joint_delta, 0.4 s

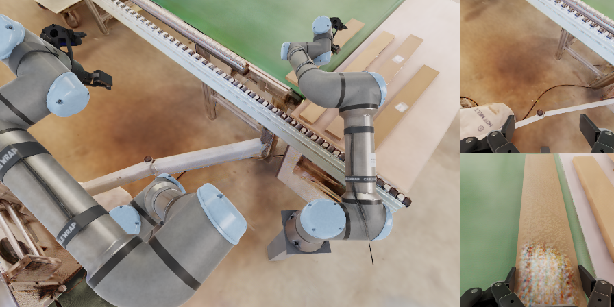R joints -92 -155 -46 -39 64 36, 950 -594 63, 44 -46 -77, -72 -70 1, 82. L joints -44 -53 -111 -87 71 41, 367 368 423, 46 1 -89, 2 -100 0, 88. Camera -166 -24 962, 48 -1 -88, -4 -100 -1

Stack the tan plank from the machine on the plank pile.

R499505503496501498460
